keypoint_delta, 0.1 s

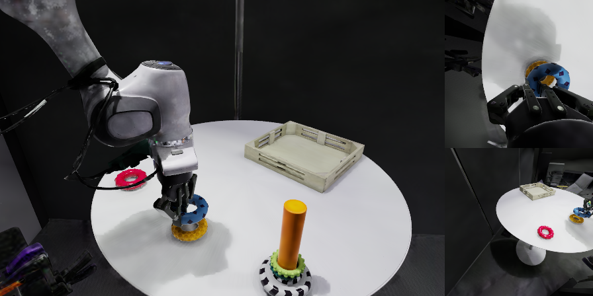R -99 460 504, 0 100 0, 43 0 90, 21. Camera 528, 0 48 87, 100 1 0

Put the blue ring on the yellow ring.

R501512500508501517490501480
